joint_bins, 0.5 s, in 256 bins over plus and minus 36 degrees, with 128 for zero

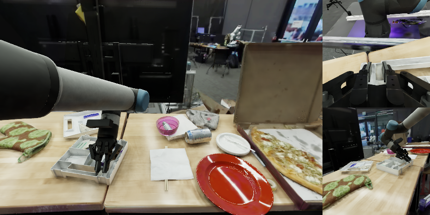R joints -179 -78 105 -67 -103 -179, 319 84 57, -74 -25 -63, -19 97 -16, 21. Camera 15 -242 518, 83 29 -47, 34 -94 3

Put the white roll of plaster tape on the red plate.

132 128 124 135 117 150 64
